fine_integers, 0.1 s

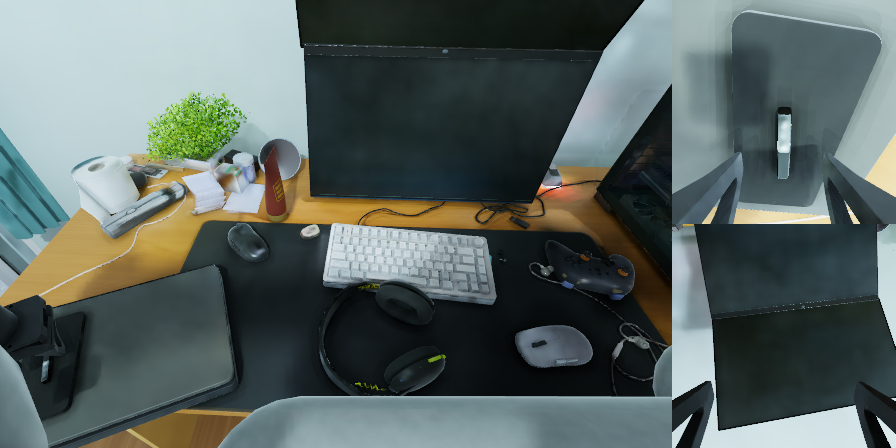R 243 -249 421, 92 14 -36, -10 99 13, 89. L 268 479 69, 12 6 -99, -50 87 -1, 50. Base. Camera 64 59 533, 72 0 -70, 0 -100 0
24341,-24946,42088,-101,19480,1950,8939,26782,47873,6913,-7735,29128,401,5007,0,0,0

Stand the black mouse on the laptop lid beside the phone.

24340,-24947,42089,-101,19479,1950,8926,29147,47193,8460,-7783,29001,396,8275,0,0,0
